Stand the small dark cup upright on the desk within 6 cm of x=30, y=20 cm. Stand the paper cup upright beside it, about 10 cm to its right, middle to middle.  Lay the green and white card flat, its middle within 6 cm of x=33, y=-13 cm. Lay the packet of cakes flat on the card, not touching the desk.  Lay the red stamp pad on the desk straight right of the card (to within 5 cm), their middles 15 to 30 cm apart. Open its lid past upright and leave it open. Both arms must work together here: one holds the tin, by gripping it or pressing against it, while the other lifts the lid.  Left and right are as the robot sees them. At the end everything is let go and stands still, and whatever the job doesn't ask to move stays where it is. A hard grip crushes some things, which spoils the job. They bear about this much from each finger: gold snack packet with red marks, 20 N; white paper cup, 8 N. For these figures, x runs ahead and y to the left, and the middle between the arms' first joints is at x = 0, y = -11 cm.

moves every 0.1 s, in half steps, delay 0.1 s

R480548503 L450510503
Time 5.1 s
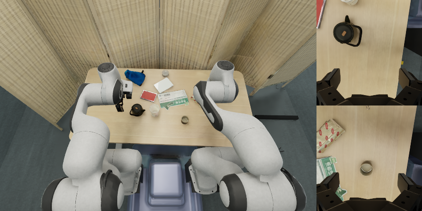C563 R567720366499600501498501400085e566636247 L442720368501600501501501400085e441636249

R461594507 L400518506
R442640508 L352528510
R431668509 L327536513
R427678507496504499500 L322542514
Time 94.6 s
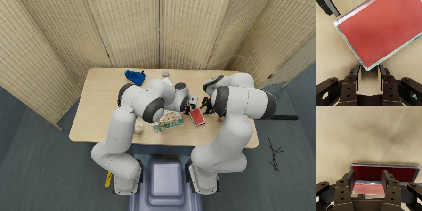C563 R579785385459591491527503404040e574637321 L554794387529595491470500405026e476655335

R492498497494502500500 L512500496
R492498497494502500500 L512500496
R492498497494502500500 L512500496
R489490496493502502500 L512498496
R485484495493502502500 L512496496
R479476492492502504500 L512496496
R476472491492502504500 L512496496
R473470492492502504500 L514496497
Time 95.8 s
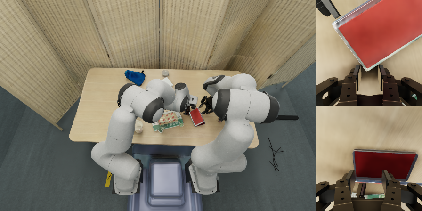C563 R576779384456589491527503404040e573635316 L554794386529595491470500405026e476655335

R462476488493502502500 L513494498
R460480487493502502500 L513494498
R460482487493502502500 L513494498
R458486487492504504500 L513494498
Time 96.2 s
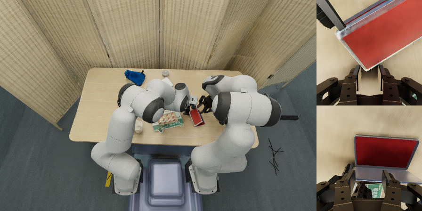C563 R570775382454588489527503404040e572633312 L554794386529595491470500405026e476655335

R459490485492504504500 L513494498
R459496485492504504500 L493488502
R461500486495504502500 L473482505
R465506485496504501500 L451462506500498500540
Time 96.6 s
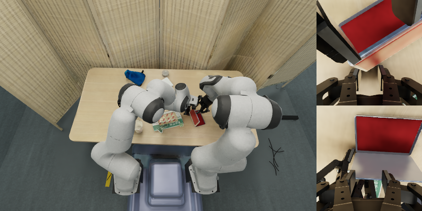C563 R562772380451587488528502404040e570632309 L554794386529595491469500405026e476654334

R469510486494504500500 L433444503499500502540
R479514488494504498500 L419428500499500502540
R488514491497504497500 L412420491497500503540
R497514497498506495500 L414426484496502505537
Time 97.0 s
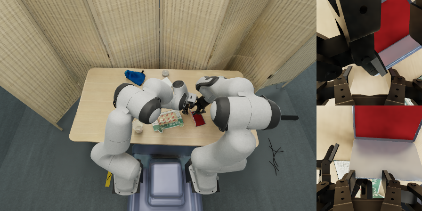C563 R556772378450585486529501404040e569632308 L549784389531595493471503404057e471649330

R503512503499506496500 L416424478496502505528
R504510508500506494500 L417424476494502504520
R505508510502506494500 L422432476494502504511
R511504510502506494500 L420428479494502504500
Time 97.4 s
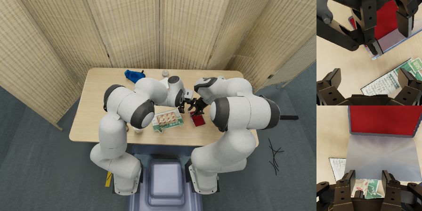C563 R554773376450585485529500404040e569632308 L542772388531595493471503404085e465641322

R517498511502506494500 L418426481494502504500
R524494511502506494500 L422432480494502504500
R534484512502506494500 L437456481496502505500
R545476512500506494500 L451480482496502505500
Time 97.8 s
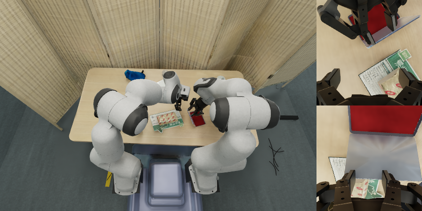C563 R553773376450585486529501404040e569631307 L536761387531595493470503405085e460636315

R568462517500506494500 L461500484494500504500
R587450519498506493500 L467510486493500506500
R582452519498506495500 L470514489494500504500
R587444525498504495540 L471512492494500504500
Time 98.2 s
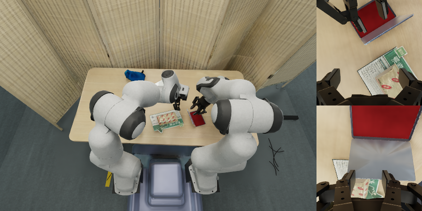C563 R560768378451586488527502404040e570630303 L534760386530595493470503405085e458634312

R588442528498504495540 L474508495494500504500
R590440529496502494540 L482504498
R577452524496504494533 L489498500
R572456520496504494524 L496498501
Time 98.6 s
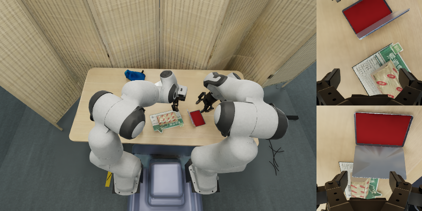C563 R569760381452587489527503404070e571630300 L531761385529595491471499404085e458634312

R566462518496502494514
R563464514496502494505
R561468514496502494500
R557472512496504494500
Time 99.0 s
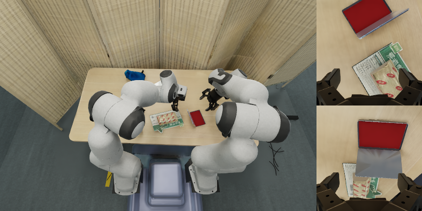C563 R574756382452587489527503404085e572629299 L531761385529595491470500405085e458634312

R552476510493504495500
R548478509493504495500
R548480509493502495500
R548482509494502493500
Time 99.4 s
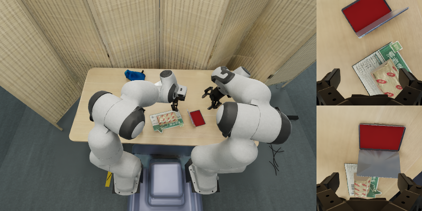C563 R577753383452587489527503404085e572629298 L531761385529595491470500405085e458634312

R548482509496504494500
R544486508496504494500
R541488504493504495500
R537490503493502495500
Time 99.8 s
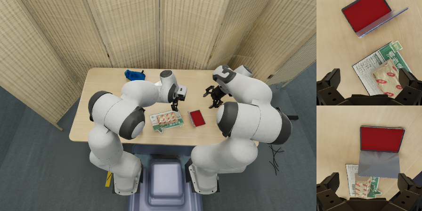C563 R579752384453588490527503404085e572629298 L531761385528595491470500405085e458634312

R535492502493502495500
R535494502495504496500
R535496502495504496500
R531496503495504496500
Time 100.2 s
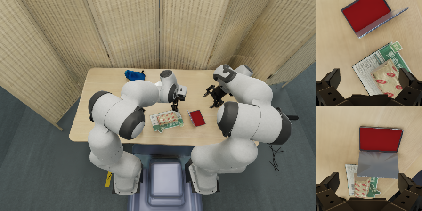C563 R581751384453588489527502404085e572629298 L531761385528595491470500405085e458634312

R520498503
R509502505
R501506504
R497508503
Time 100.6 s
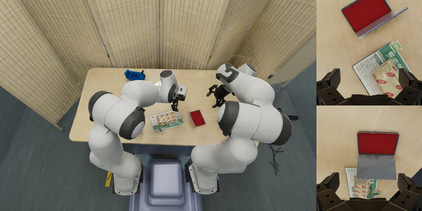C563 R584750384454588488525500403085e573629298 L531761385528595491470500405085e458634312

R496506501
R496502501
R495498502
R495496502
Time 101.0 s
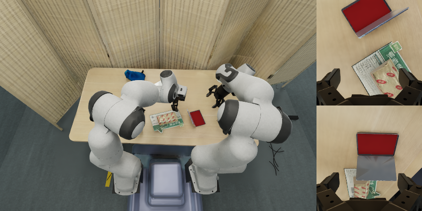C563 R584751384454588487526499403085e573630300 L531761385528595491470500405085e458634312

R496498501
R497498501
hold
hold
hold
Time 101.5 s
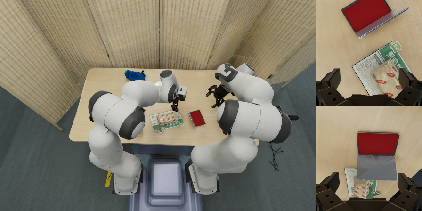C563 R583751385454588487526500403085e573630300 L531761385528595491470500405085e458634312

hold
hold
hold
hold
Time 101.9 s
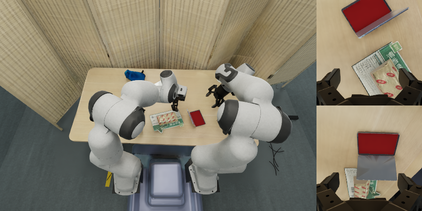C563 R583751385454588487526500403085e573630300 L531761385528595491470500405085e458634312

hold
hold
hold
hold
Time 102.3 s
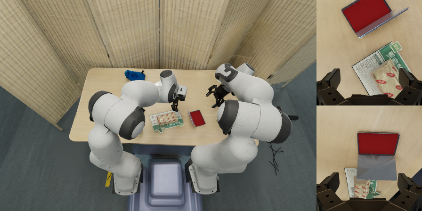C563 R583751385454588488526500403085e573630299 L531761385528595491470500405085e458634312

hold
hold
hold
hold
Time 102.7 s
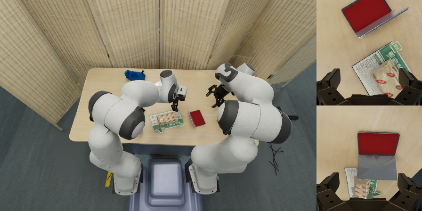C563 R583750385454588488526500403085e573630299 L531761385528595491470500405085e458634312

done
